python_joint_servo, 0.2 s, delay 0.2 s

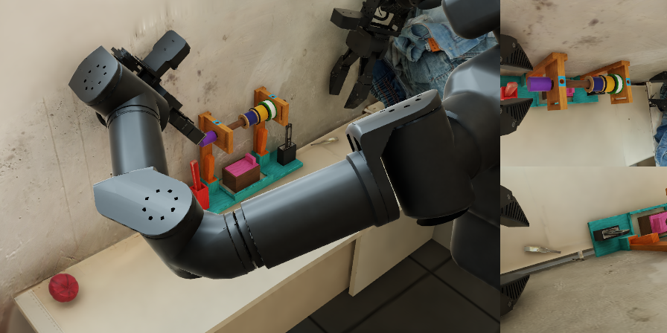R joints -103 -58 112 -101 -52 42 43, 511 -218 119, 12 32 -94, 97 -25 3, 60. L joints -59 59 -47 -95 19 24 -76, 513 209 216, 14 -61 -78, -99 -1 -17, 35. Camera -318 775 904, 60 -51 -61, -65 -76 0
right.servo_j([-1.790, -1.005, 1.952, -1.762, -0.902, 0.733, 0.742])
right.gripper.move(0.060)
left.servo_j([-1.034, 1.034, -0.829, -1.650, 0.324, 0.416, -1.332])
left.gripper.move(0.035)

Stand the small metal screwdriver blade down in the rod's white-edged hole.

right.servo_j([-1.718, -0.975, 1.960, -1.687, -0.902, 0.671, 0.728])
left.gripper.move(0.036)
